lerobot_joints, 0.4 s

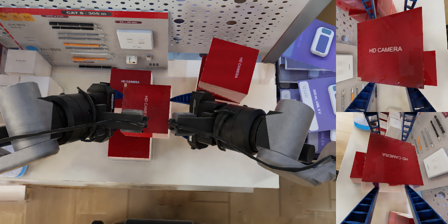R joints -46 -67 48 -127 108 -42 59, 353 -15 209, 26 71 -66, 94 -2 34, 51. L joints -50 69 -40 -131 -107 -67 -64, 356 106 210, 29 -42 -86, -94 2 -33, 51. Camera 198 -8 994, 19 1 -98, 4 -100 0
{"right_j1.pos": -45.8, "right_j2.pos": -66.8, "right_j3.pos": 47.6, "right_j4.pos": -127.3, "right_j5.pos": 108.1, "right_j6.pos": -42.4, "right_j7.pos": 58.9, "right_grip.pos": 51, "left_j1.pos": -49.5, "left_j2.pos": 69.0, "left_j3.pos": -39.6, "left_j4.pos": -131.0, "left_j5.pos": -107.3, "left_j6.pos": -67.3, "left_j7.pos": -63.9, "left_grip.pos": 50}

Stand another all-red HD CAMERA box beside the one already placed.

{"right_j1.pos": -38.7, "right_j2.pos": -71.6, "right_j3.pos": 47.0, "right_j4.pos": -126.3, "right_j5.pos": 96.2, "right_j6.pos": -32.8, "right_j7.pos": 43.1, "right_grip.pos": 50, "left_j1.pos": -54.2, "left_j2.pos": 62.5, "left_j3.pos": -44.2, "left_j4.pos": -134.9, "left_j5.pos": -114.8, "left_j6.pos": -74.5, "left_j7.pos": -73.8, "left_grip.pos": 49}
